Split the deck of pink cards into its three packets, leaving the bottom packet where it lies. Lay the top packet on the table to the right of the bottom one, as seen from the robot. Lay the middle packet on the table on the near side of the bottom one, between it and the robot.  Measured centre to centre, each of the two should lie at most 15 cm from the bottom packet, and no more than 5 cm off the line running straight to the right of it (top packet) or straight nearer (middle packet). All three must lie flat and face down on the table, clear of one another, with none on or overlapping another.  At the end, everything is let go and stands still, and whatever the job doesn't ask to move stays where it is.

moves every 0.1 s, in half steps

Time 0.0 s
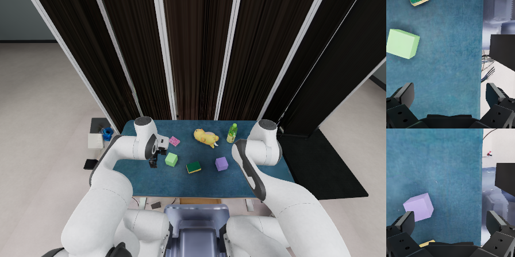C551 R574702351500600503494503400085e565620231 L449705356500600498495498400085e440618241

L502516525500506500500
L505530552500510500500
L507540568500512500500
L507536565500512500500
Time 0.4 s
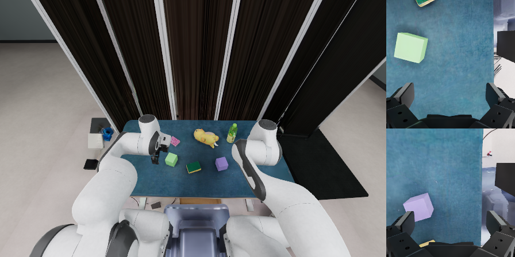C551 R574702351500600503494503400085e565620231 L450712366500600498488498401085e441614252

L504530559500512500500
L504532559500512500500
L506534563500512500500
L507534562500512500500
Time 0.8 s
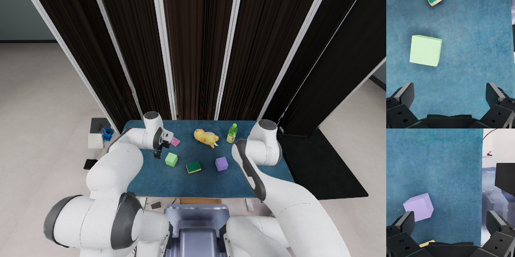C551 R574702351500600503494503400085e565620231 L451719378500600498478498402085e442611268

L505532558500512500500
L504536559501512498500
L504536562501512498500
L506536561500510500500
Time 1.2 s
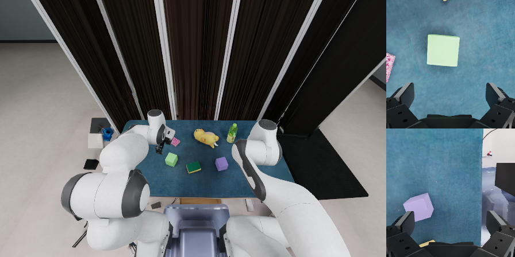C551 R574702351500600503494503400085e565620231 L452726390500600499470499405085e443611284

L508536560500512500500
L508536560500512500500
L504536559500510500500
L504536559500512500500
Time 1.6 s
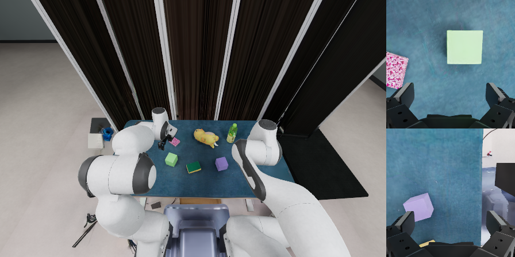C551 R574702351500600503494503400085e565620231 L453733401499600499463499407085e445614297

L506538561501512498500
L505538558500512497500
L505540558498512499500
L504540559500512500500
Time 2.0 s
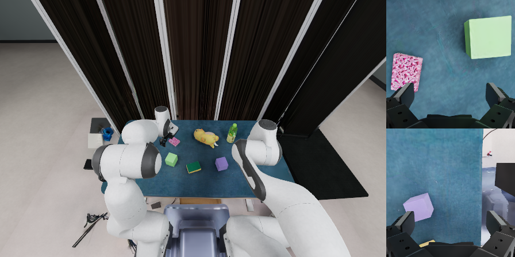C551 R574702351500600503494503400085e565620231 L454742414500600499453499412085e446620312

L507540559500512500500
L507542556500512500500
L504542556500512500500
L504542554500512500500
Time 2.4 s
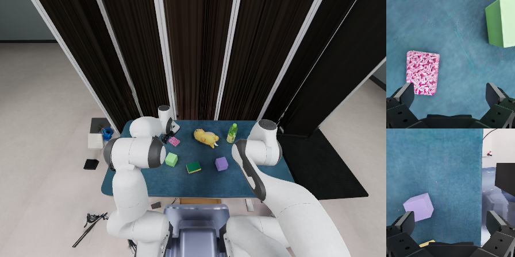C551 R574702351500600503494503400085e565620231 L456751425500600499445499416085e447628324

L505548552500512500500
L505548552501510498500
L505546546501510498500
L502528528500506500500
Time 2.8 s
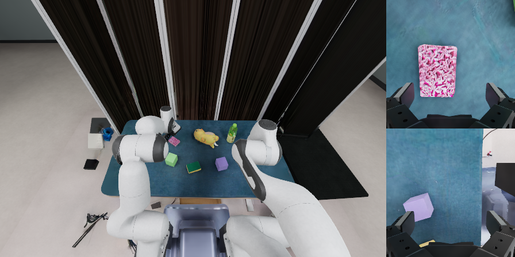C551 R574702351500600503494503400085e565620231 L456761434500600500439500421085e448636334

L503522518500506500500
L501524514500506500500
L501532514500506500500
L499528513
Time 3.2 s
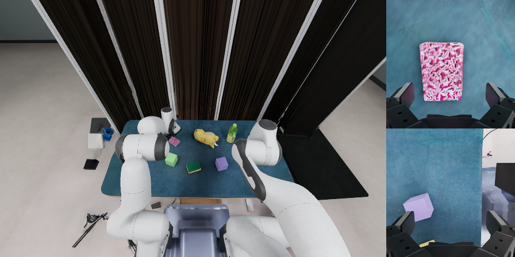C551 R574702351500600503494503400085e565620231 L457766437500600500436500423085e448640337

L501516511500504500500
L501512508
L501514508
L502516507500502500500
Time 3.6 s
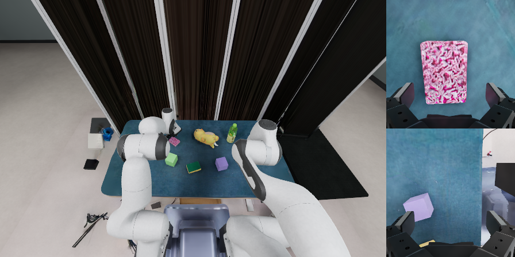C551 R574702351500600503494503400085e565620231 L457769438500600499435499424085e448642339

L501514508
L499512507500504500500
L499508504
hold
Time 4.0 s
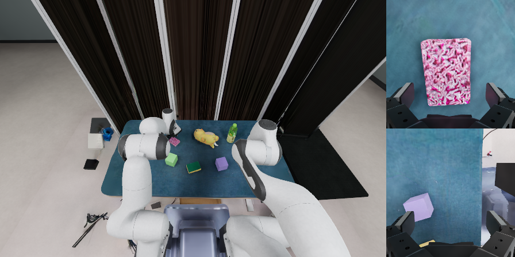C551 R574702351500600503494503400085e565620231 L457771439500600500433499425085e448644341

hold
hold
L504508501500494500500
L508518499500488500500
L507516501500492500500
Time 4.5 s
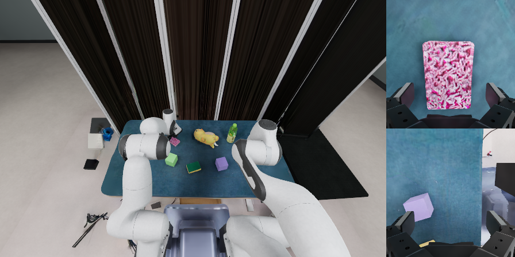C551 R574702351500600503494503400085e565620231 L457772439500600499437499423085e448645341

L503508503
L497498503501498498460
L500500500500498500460
L500502497500500500460
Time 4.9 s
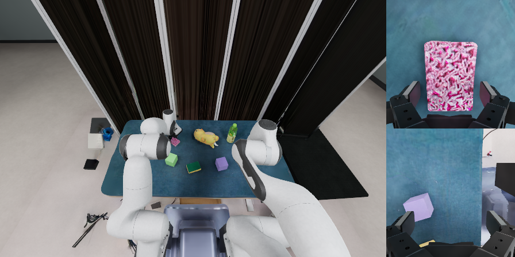C551 R574702351500600503494503400085e565620231 L458773440500600500438500422071e448646341

L501500498500500500460
L497500500500500500460
L497500500500500500460
L500500500500500500460
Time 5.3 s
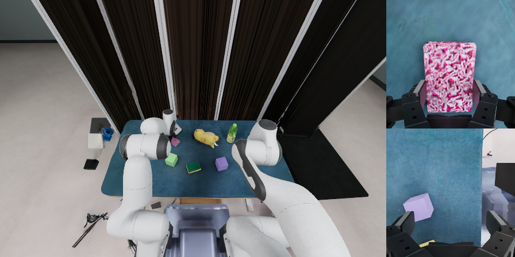C551 R574702351500600503494503400085e565620231 L458773439500600500438500422054e448645341

L503500500500500500460
L516472503
L527444508
L522452506
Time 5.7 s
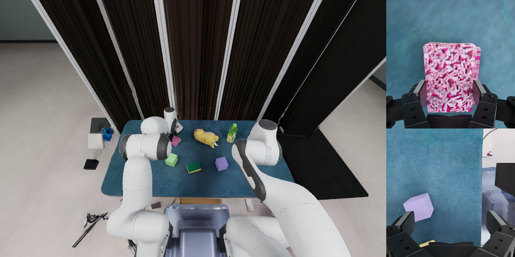C551 R574702351500600503494503400085e565620231 L461766440500600500437500422054e449643340

L504484501
L493514499
L496508502
L502494501
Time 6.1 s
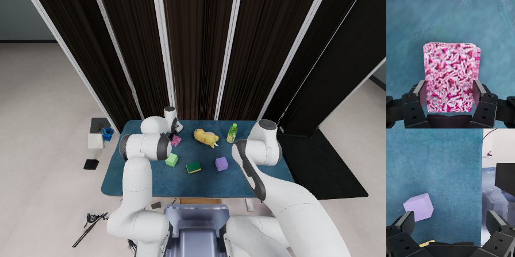C551 R574702351500600503494503400085e565620231 L461767440500600500438500422054e449643340

L500496500
hold
hold
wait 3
L529500509
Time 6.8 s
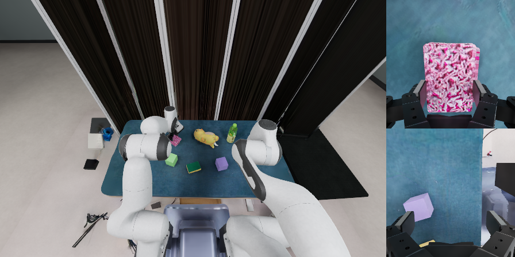C551 R574702351500600503494503400085e565620231 L462766441500600500438500422054e450643340

L558502519
L552502516
L546508514
L537508516
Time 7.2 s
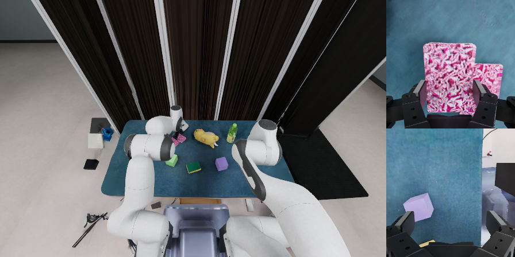C551 R574702351500600503494503400085e565620231 L472767444500600500438500422054e453647342

L544508517
L539514510
L522516508
L518518507
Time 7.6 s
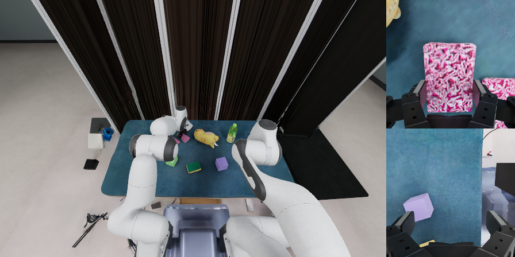C551 R574702351500600503494503400085e565620231 L479770446500600500438500422054e456651344

L520514507
L519508506
L512506505
L506504502
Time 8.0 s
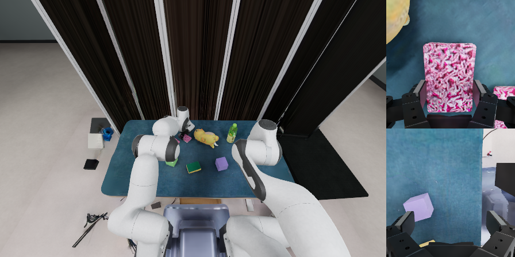C551 R574702351500600503494503400085e565620231 L483772447500600500438500422054e458653345

L502508501
L502512501
L502514501
L502510501
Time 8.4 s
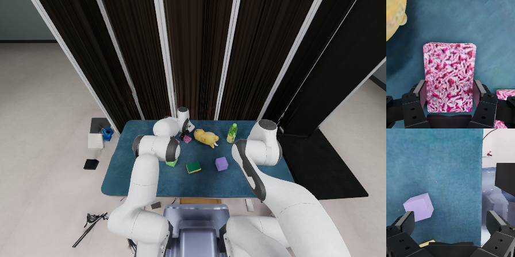C551 R574702351500600503494503400085e565620231 L483775447500600499438500422054e458655346

hold
hold
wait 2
L502502501500500500531
L500500500500500500531
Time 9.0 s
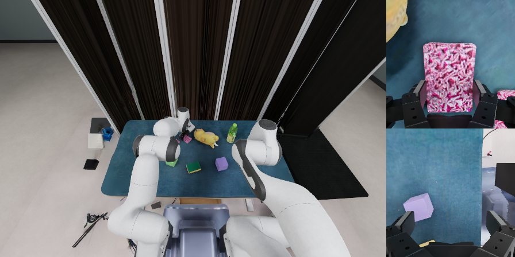C551 R574702351500600503494503400085e565620231 L483775447500600500438500422058e458655346

L500496500500500500531
L500490500500500500523
L473482492500500500514
L445476481500500500505
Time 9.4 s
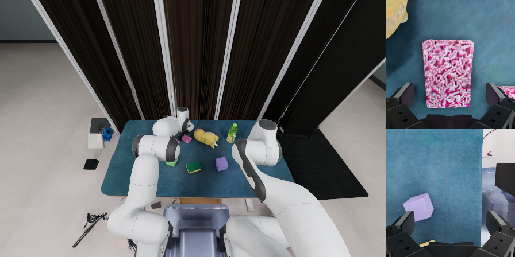C551 R574702351500600503494503400085e565620231 L480773447500600500438500422085e457653345

L442478478
L446490480
L456502480
L450504481
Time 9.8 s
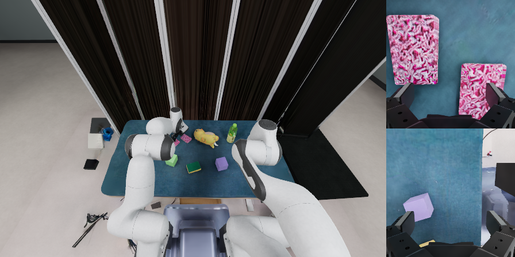C551 R574702351500600503494503400085e565620231 L470771443500600500438500422085e453648343

L468498488
L482502490
L485510490
L477512490
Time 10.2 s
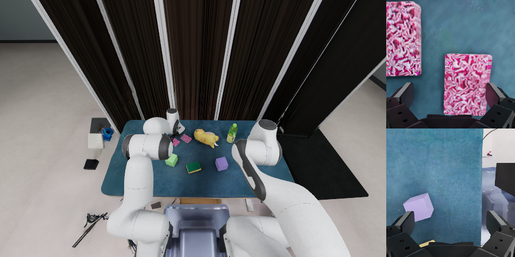C551 R574702351500600503494503400085e565620231 L464772441500600500438500422085e450647342

L477508493
L487504494
L490504494
L487504494
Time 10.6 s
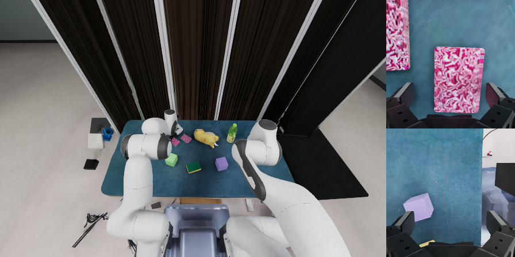C551 R574702351500600503494503400085e565620231 L460774440500600500438500422085e449647342

L487502494
L487502494
L494502495
L498500496
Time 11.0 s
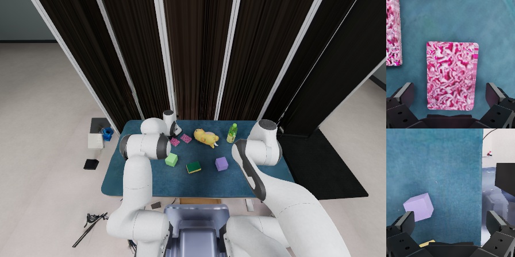C551 R574702351500600503494503400085e565620231 L458775440500600500438500422085e448646342

hold
hold
hold
hold
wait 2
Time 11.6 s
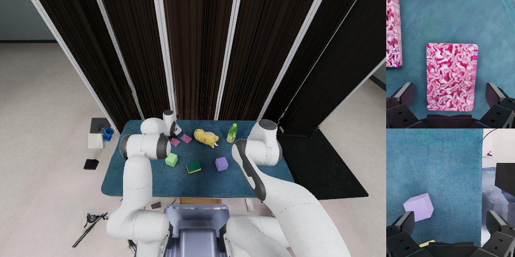C551 R574702351500600503494503400085e565620231 L458775439500600500438500422085e448646342

hold
hold
L497500500500502500460
L497500500500506500460
L497500500500504500460
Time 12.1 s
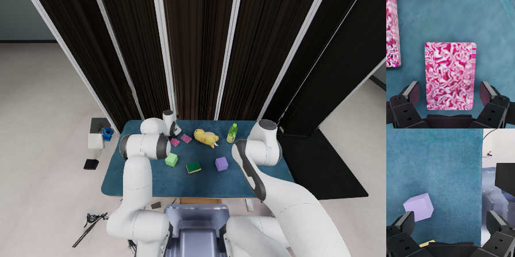C551 R574702351500600503494503400085e565620231 L458775439500600500436500423066e448646342

L500500500500502500460
L503500500500500500460
L503500500500500500460
L500500500500500500460
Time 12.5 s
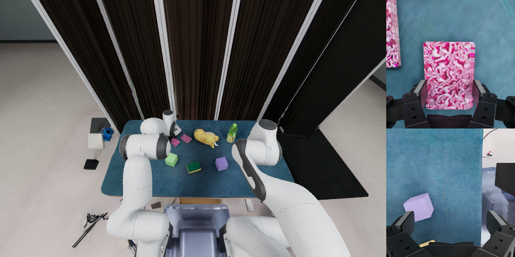C551 R574702351500600503494503400085e565620231 L458775439500600500436500423053e448645341

L500500500500502500460
L490472481
L482444460
L485452466
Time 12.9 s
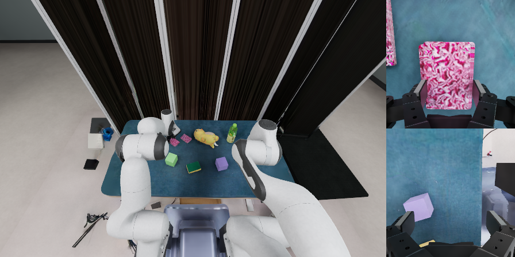C551 R574702351500600503494503400085e565620231 L455768435500600500435500424053e447641338

L496484486
L505514504
L500508506
L499492502
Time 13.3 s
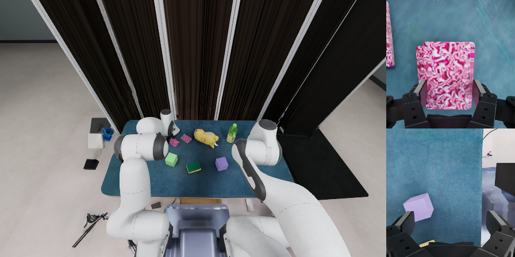C551 R574702351500600503494503400085e565620231 L456768435500600500435500424053e446640337

L498494496
L500504497
hold
hold
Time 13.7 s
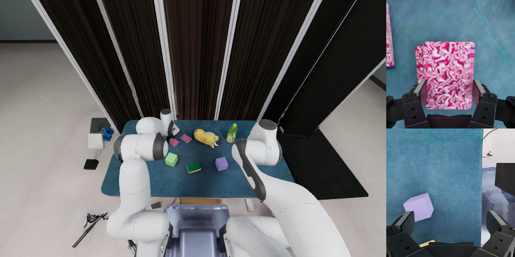C551 R574702351500600503494503400085e565620231 L455768434500600500435500424053e446639336

hold
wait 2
L488502474
L477504453
L478504452
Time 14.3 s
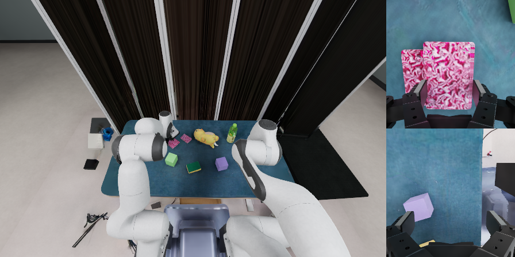C551 R574702351500600503494503400085e565620231 L452768429500600499435499424053e446637335

L486508467
L493516478
L493518478
L490514481
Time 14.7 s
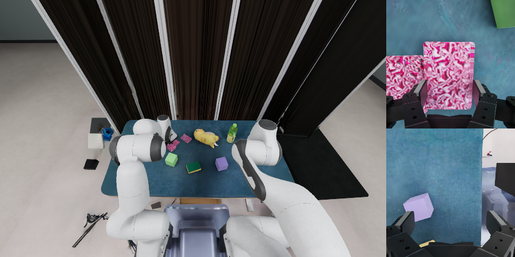C551 R574702351500600503494503400085e565620231 L450772424500600500435500424053e445635333

L493508486
L495506488
L497502492
L498506496
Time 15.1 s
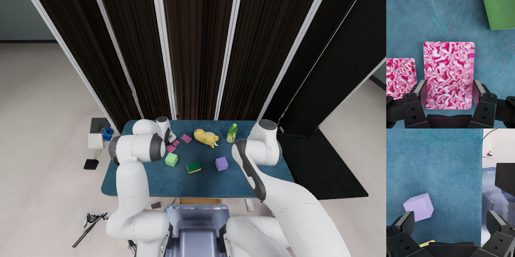C551 R574702351500600503494503400085e565620231 L449773422500600500435500424053e444635333

L501510498
L501516498
L500512500
hold
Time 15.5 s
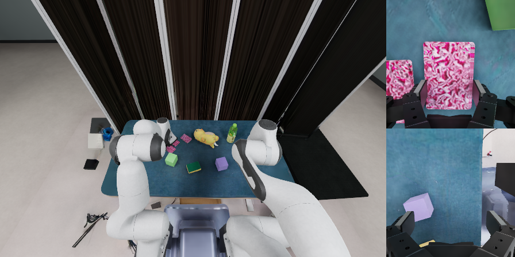C551 R574702351500600503494503400085e565620231 L449775422500600500435500424053e444636334

hold
hold
hold
L500500500500500500532
L500500500500500500532
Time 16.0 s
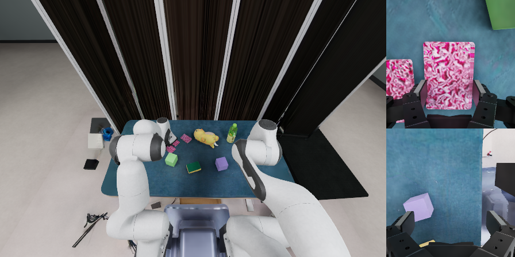C551 R574702351500600503494503400085e565620231 L449775422500600500435500424053e444636334

L503494500500500500532
L503490500500500500524
L512446508500498500515
L522406514500498500506
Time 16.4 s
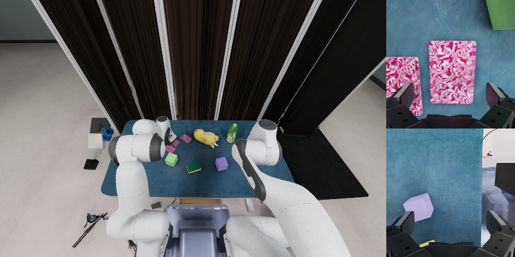C551 R574702351500600503494503400085e565620231 L451769423500600501435501424085e445634332

L543388530
L555404537
L564430548
L566430552
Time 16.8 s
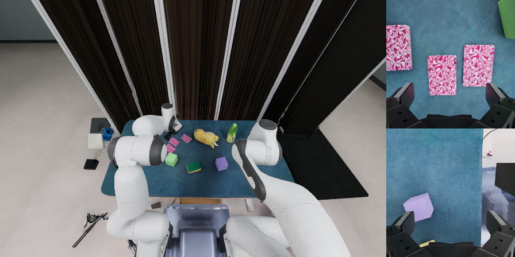C551 R574702351500600503494503400085e565620231 L463748432500600501435501424085e448630327

L537458530
L509490508
L490514496
L496506502
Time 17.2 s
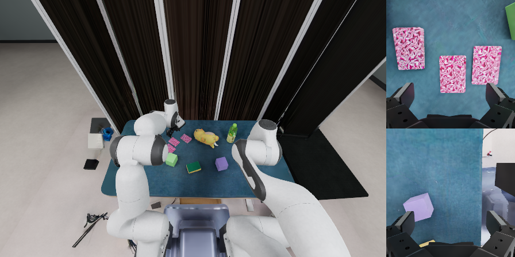C551 R574702351500600503494503400085e565620231 L465746434500600500436500423085e449631328

L503496500
hold
hold
hold
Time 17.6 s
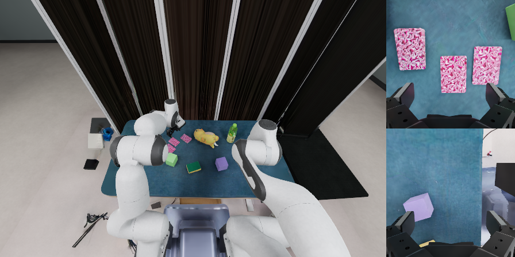C551 R574702351500600503494503400085e565620231 L466745434500600500436500424085e449631328

hold
hold
hold
hold
